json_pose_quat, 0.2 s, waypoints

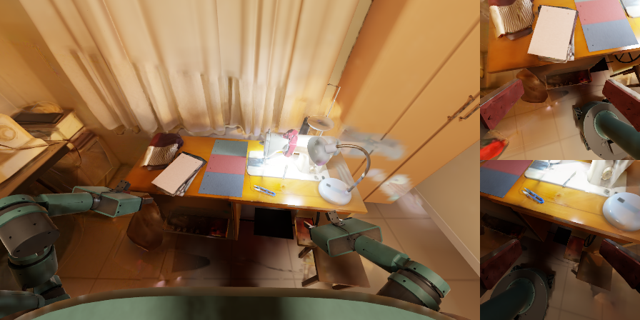R 388 -267 128, 65 16 -74, 23 -97 -1, 86. L 450 353 176, 56 -17 -81, -28 -96 1, 86. Base. Camera 161 -2 670, 69 1 -73, 1 -100 0
{"right": {"position": [0.388, -0.267, 0.128], "rotation": [0.044, -0.927, -0.107, -0.356], "gripper": 0.086}, "left": {"position": [0.450, 0.353, 0.176], "rotation": [0.049, 0.942, -0.133, 0.305], "gripper": 0.086}, "base": [0.000, 0.000, 0.000]}

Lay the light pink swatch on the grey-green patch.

{"base": [0.010, 0.002, -0.008]}
